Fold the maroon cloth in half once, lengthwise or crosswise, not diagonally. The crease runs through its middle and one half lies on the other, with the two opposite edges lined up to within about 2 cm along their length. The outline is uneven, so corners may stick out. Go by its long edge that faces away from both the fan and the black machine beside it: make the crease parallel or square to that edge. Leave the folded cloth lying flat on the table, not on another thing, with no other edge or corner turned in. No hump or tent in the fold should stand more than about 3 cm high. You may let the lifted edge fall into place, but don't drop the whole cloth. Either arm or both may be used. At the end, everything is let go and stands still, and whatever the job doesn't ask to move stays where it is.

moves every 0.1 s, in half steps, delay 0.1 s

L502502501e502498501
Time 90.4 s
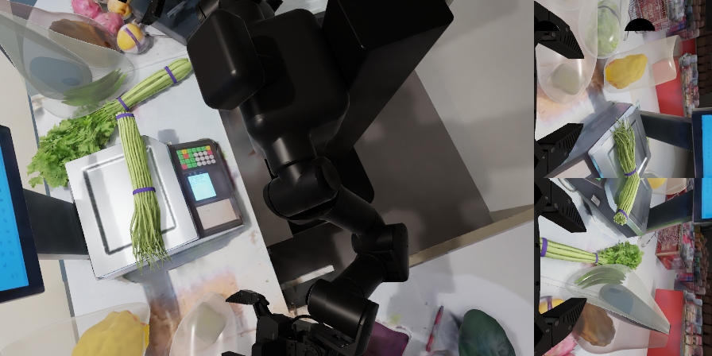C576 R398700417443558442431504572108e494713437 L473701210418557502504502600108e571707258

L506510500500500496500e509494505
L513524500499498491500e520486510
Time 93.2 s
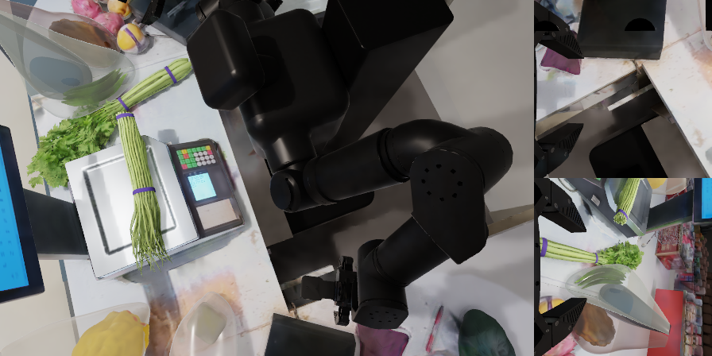C576 R398700417443558442431504572108e494713437 L552729226509599487517512598108e561593277

L516490504499502491500e465480496
L508494501e478488496
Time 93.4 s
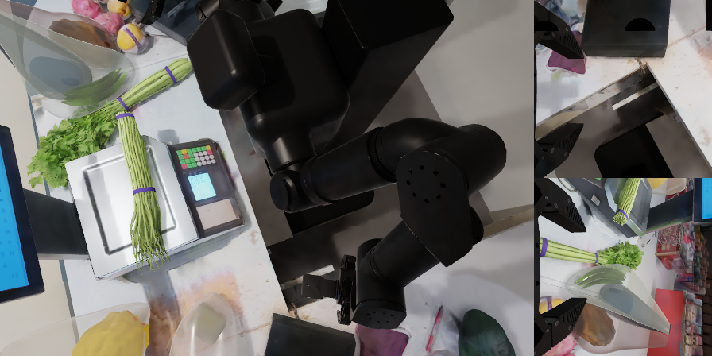C576 R398700417443558442431504572108e494713437 L554727227512598486517511598108e557591277

Le490496498
hold
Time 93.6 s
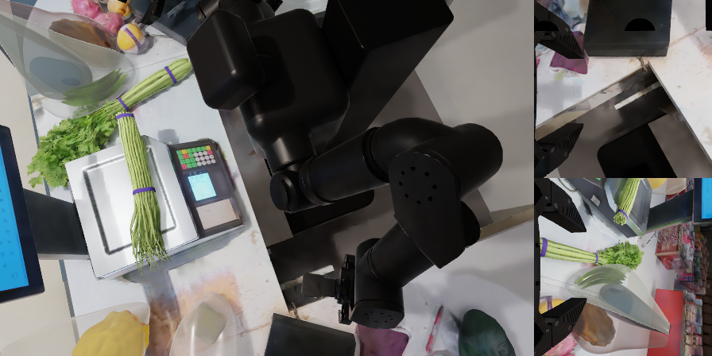C576 R398700417443558442431504572108e494713437 L554727227513598486518511598108e556590276

hold
hold
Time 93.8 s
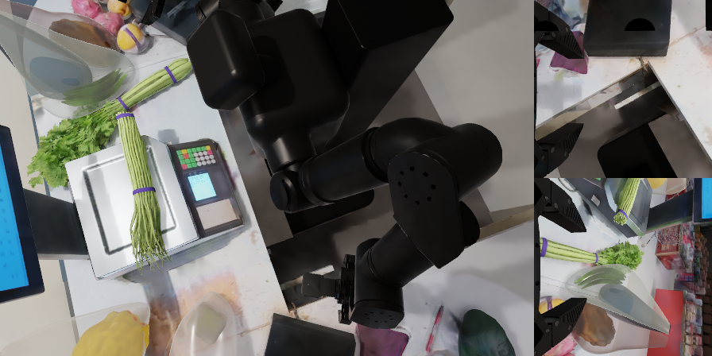C576 R398700417443558442431504572108e494713437 L554727227513598486518511598108e556590276

hold
L502500494e503502497
L505502481499500504500e512508492
L509506463499500508500e524516481
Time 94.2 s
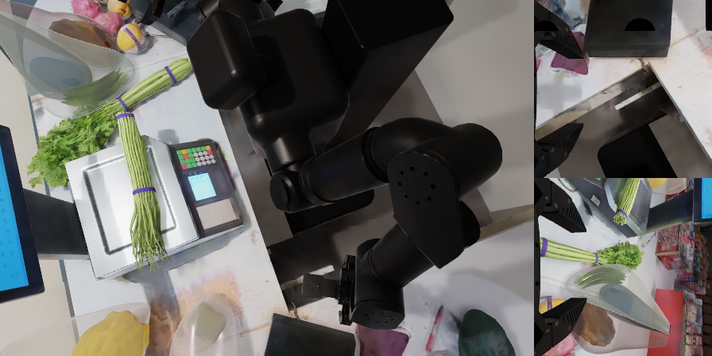C576 R398700417443558442431504572108e494713437 L554727226513598486518512598108e556591276

L518512447498500510500e536526471
L529518434498502512500e544534463
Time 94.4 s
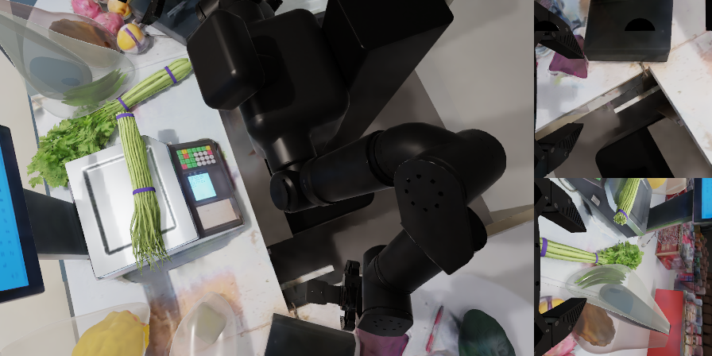C576 R398700417443558442431504572108e494713437 L555728222509598485518513598108e559592274

L539522429500504513500e549542459
L552528430502504511500e551552455
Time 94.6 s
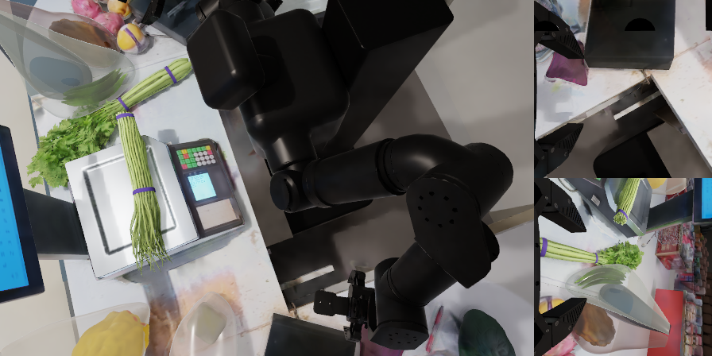C576 R398700417443558442431504572108e494713437 L559730213504599485519514597108e564597269

L560536430502504511500e552558451
L566544437504506508500e549564450
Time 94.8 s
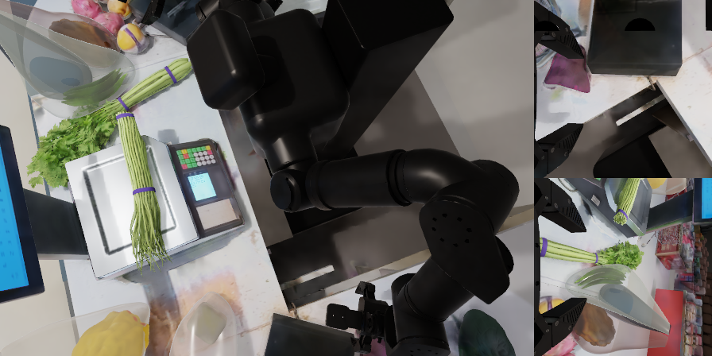C576 R398700417443558442431504572108e494713437 L564734206499599486521514597108e569603264

L573550448505510504500e542568450
L573552459508512503500e536570449
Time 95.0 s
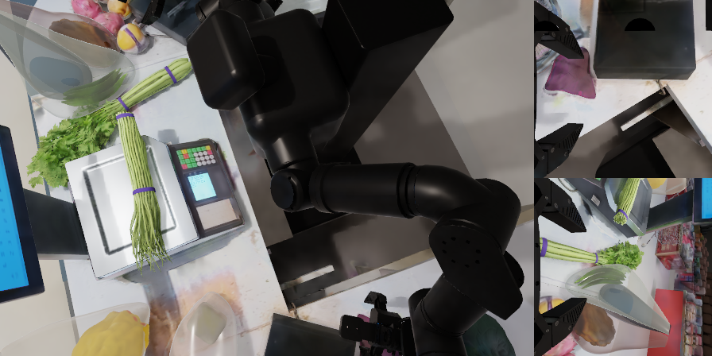C576 R398700417443558442431504572108e494713437 L571738201497599488524513596108e574609259

L574552468509512499500e531570452
L569552474510512497500e523566455
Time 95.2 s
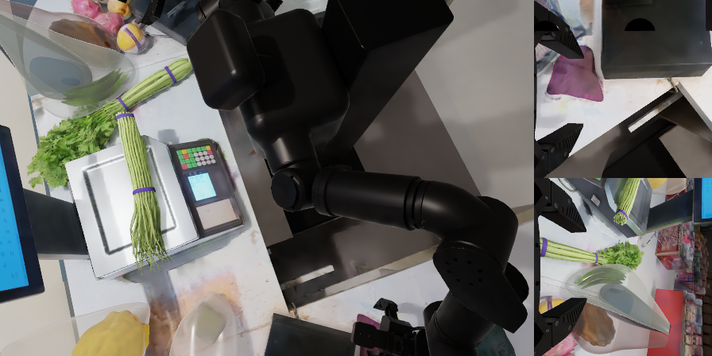C576 R398700417443558442431504572108e494713437 L579743198496600491529509595108e577616254

L562548482510512497500e515562459
L555540489508512495500e511554464
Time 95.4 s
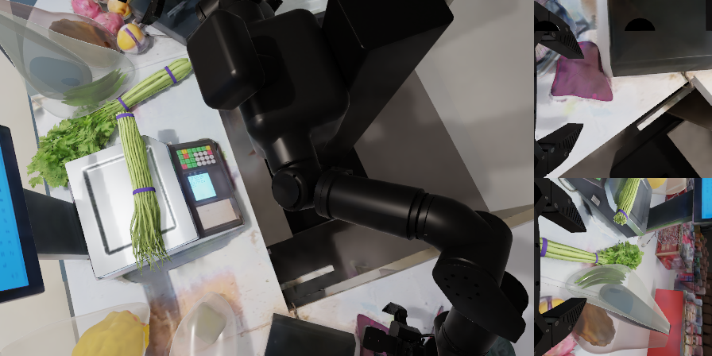C576 R398700417443558442431504572108e494713437 L584748196497600495534506594108e579622250

L546532491508512495500e506544472
L530524494506510496500e502534477
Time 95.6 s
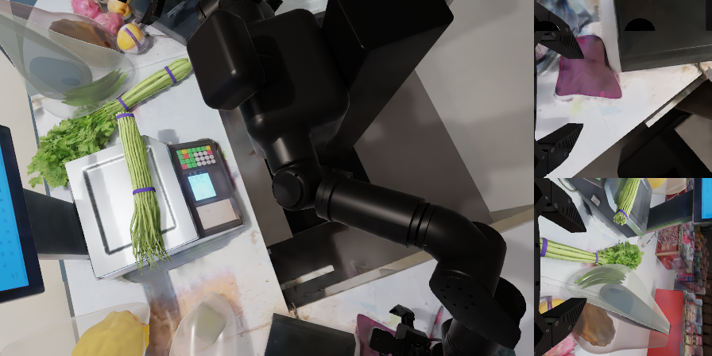C576 R398700417443558442431504572108e494713437 L588751195498600497537503593108e579626247

L518514496503504497500e500520487
L509506499e500508494
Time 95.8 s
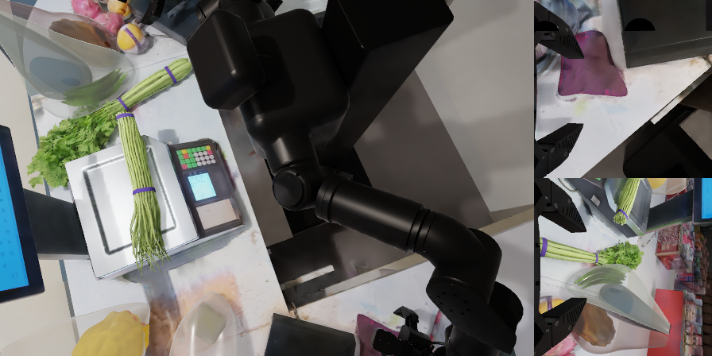C576 R398700417443558442431504572108e494713437 L591753195500600499539501592108e579628245

hold
hold
